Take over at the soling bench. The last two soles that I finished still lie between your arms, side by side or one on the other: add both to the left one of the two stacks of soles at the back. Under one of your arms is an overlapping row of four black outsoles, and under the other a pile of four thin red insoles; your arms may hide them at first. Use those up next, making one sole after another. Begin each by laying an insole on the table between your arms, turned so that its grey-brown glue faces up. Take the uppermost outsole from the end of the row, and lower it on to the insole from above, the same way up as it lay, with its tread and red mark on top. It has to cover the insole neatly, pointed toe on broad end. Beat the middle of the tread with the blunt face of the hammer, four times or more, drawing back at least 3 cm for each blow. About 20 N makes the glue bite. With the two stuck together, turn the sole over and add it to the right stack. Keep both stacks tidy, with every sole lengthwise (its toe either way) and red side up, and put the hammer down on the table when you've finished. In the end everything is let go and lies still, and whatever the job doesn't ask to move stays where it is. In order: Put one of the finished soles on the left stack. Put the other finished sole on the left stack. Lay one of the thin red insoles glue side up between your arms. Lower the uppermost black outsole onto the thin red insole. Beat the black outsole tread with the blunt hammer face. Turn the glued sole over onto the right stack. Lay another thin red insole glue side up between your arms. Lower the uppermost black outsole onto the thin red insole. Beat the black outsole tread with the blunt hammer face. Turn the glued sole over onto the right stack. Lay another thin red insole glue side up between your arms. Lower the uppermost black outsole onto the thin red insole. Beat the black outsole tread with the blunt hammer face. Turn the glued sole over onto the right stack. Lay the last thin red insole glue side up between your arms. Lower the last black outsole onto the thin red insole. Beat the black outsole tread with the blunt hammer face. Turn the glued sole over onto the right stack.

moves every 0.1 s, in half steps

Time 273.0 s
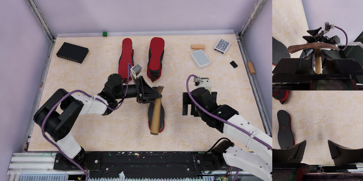C561 R557717350501572569600499499087 L517692349599506513507401491023

L498396475533510462490
L492408481530506469490
L494422483526506474490
L492428484525504476490
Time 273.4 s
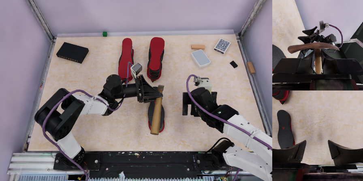C561 R557717350501572569600499499087 L518687348599499511500401487023

L493432485526504478490
L492440488523502480490
L495448492521500484490
L495462496516500487490
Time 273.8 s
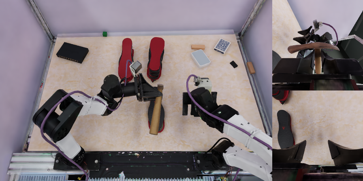C561 R557717350501572569600499499087 L517682347599493509495402482023

L497478499509498492490
L499494503505498497490
L501502504
L501506504
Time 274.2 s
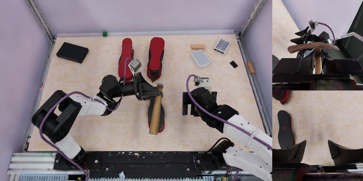C561 R557717350501572569600500499087 L517679346599488508490403476023

L502508503
L502508503
L502508503
L502506503
L502506503
L502506503
L502506503
L502506503
L502506503
L501504502
hold
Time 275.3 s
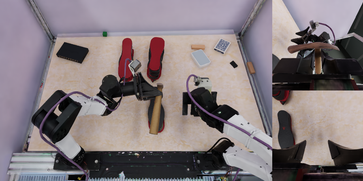C561 R557717350501572569600500499087 L517679346599489509491403477023

hold
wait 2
L499514498
L499524498502500496490
L496554498505500492490
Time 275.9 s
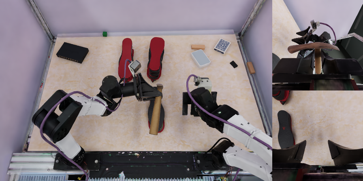C561 R557717350501572569600500499087 L517680346599489509491403477023

L495576496507502488490
L499670498490502514490
L503744501475500538490
L499678498482502531490
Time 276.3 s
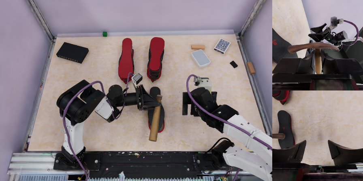C561 R557717350501572569600500499087 L517709346600501509502401487023

L499588498495502515490
L493428504516498485490
L489326502526498464490
L488326500525498462490
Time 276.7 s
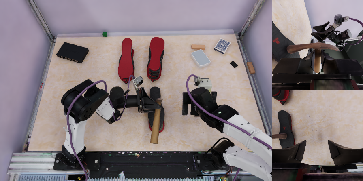C561 R557717350501572569600500499087 L518706345600498509500401484023

L487342499526498464490
L493520500502500499490
L501686504474502536490
L502684506474502536490
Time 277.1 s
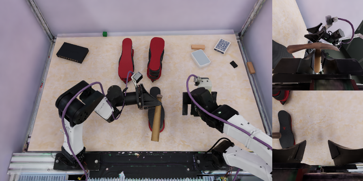C561 R557717350501572569600500499087 L518707345600498508499401484023

L498624501481502526490
L494426502516500485490
L489322505525496465490
L488322503524496463490
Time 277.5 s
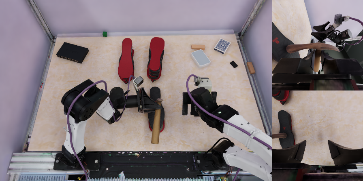C561 R557717350501572569600500499087 L518705345600498509499401484023

L488342500526498464490
L494524502500502500490
L501692509472502537490
L503688508472502537490
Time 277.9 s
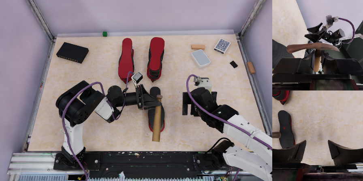C561 R557717350501572569600500499087 L518707345600498509499401484023

L498620504483502525490
L492424503515500486490
L488322503522498464490
L488322503524498463490
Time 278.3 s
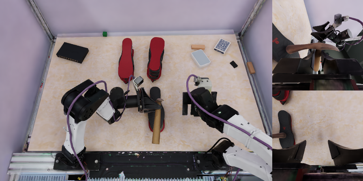C561 R557717350501572569600500499087 L518705345600498509499401483023

L488344500525500465490
L494524502500500500490
L501688509474500536490
L501682509474500536490
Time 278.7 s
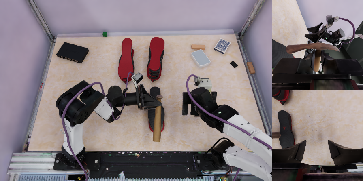C561 R557717350501572569600500499087 L518707345600498509499401484023

L498620504483500525490
L492424503513500484490
L488322503524498463490
L488322503524498463490
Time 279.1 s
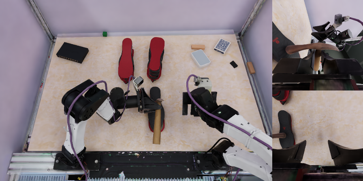C561 R557717350501572569600500499087 L518710345600501509502401486023

L487340502526500464490
L492518503502502499490
L500684507474502536490
L501682509474502536490
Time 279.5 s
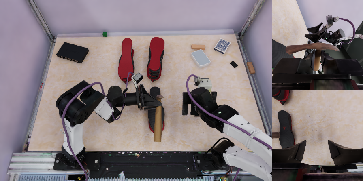C561 R557717350501572569600500499087 L518707345600498509500401484023

L497618507483502525490
L493424504513500484490
L488322503524498463490
L458310506523498466490
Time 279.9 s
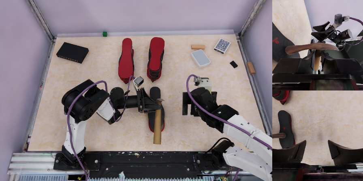C561 R557717350501572569600500499087 L518710345600501509502401486023

L428318504524498470490
L397402514512494504490
L385490525492490539490
L386550531475486569490
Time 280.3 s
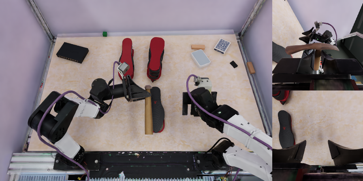C561 R557717350501572569600500499087 L504685349598493516498404471023

L388580530467486581490
R484500505 L388600525461486590490
R469500511 L377602530460484596490
R424498526 L359590532463482601490
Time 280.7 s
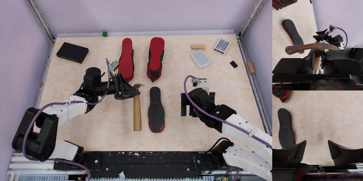C561 R555718349501574568600498501087 L492695356593526526531406484023

R388490544505504504500 L345580529465480604490
R353476564510508508500 L337576520464480607490
R340470578518512512500 L333576511462482606490
R343470578519516514500 L337580503458482604490
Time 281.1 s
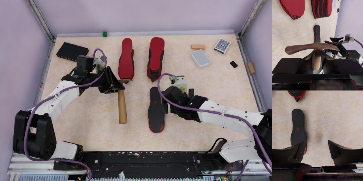C561 R533720355501575566600495504087 L472702366567566536571429498023

R347474576518516512500 L349584496455482596490
R386496560514516510500 L360580491455482589490
R421516544511514510500 L365566495459480584490
R467526526509512506500 L381558504466480572490
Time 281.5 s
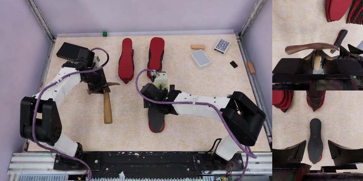C561 R516722362501572569600498501087 L453714369527592528594468515023

R486524519508510505500 L392556506472480563490
R489510517508506505500 L420560495478486543490
R494504513505506504500 L445562486481490526490
R500504507 L467550483484494513490
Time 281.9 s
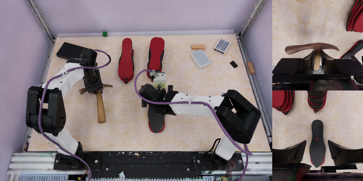C561 R514724364500570571600501499087 L443722372505597525597489522023

R503506505 L480546480487496506490
R505506504 L485536474485498503490
R505506504 L486526471484498501490
R505506504 L487518473484498501490
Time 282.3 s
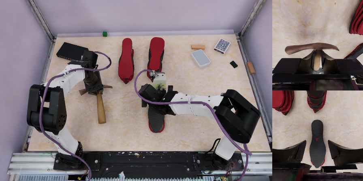C561 R514724364501570571600501498087 L443725373503597526597490523023

R504502502 L487516473484498501490
L488516470484498501490
L486516468482498502490
L489516469484498501490
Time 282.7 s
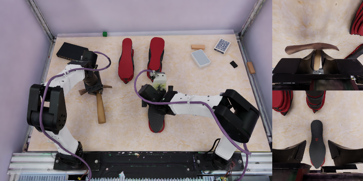C561 R514725364502570571600500497087 L442726373503597525597491523023

L490512470484498501490
L496506476488500500490
L499502484493500500490
L502500492
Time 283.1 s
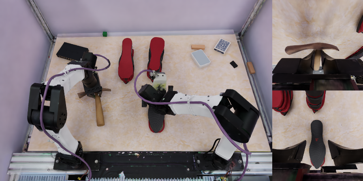C561 R514725364502570571600500497087 L441728370502598519597494525023

hold
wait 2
R498514501 L503512501
R498528501 L502526499502500496490
R498528501 L501524502
